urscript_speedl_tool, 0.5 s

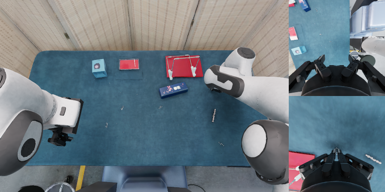R 399 835 397, 0 100 1, 18 1 -98, 7. L -251 545 115, 1 100 1, -8 1 -100, 85. Camera 866, 0 92 38, 100 0 0

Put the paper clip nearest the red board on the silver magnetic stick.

speedl(in_tool([-0.040, 0.104, -0.041, 0.00, 0.00, -0.72]), a=5) # right
rq_move(255) # right
speedl(in_tool([0.000, 0.000, 0.000, 0.00, 0.00, 0.00]), a=5) # left
rq_move(0) # left
